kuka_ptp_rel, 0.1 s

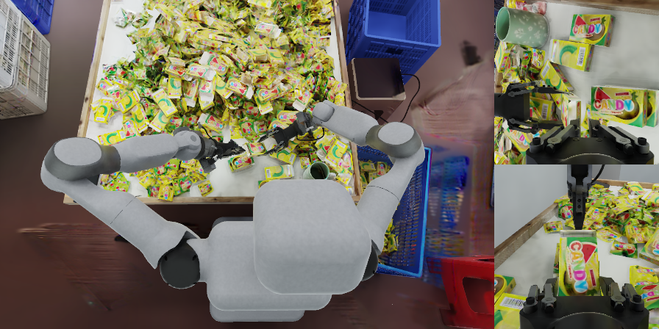R joints -154 -57 79 70 71 30 -58, 438 -8 67, -30 82 -49, 94 34 0, 55. L joints 122 42 -59 -116 6 -11 4, 414 64 103, 21 -63 -75, -27 70 -66, 11. Camera 5 52 1214, 30 0 -95, -1 -100 0

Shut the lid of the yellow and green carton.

R: GRIP(14.6)
L: PTP_REL {A1 0.01, A2 0.11, A3 -0.10, A4 0.02, A5 -0.13, A6 0.04, A7 0.04}
L: GRIP(11.1)
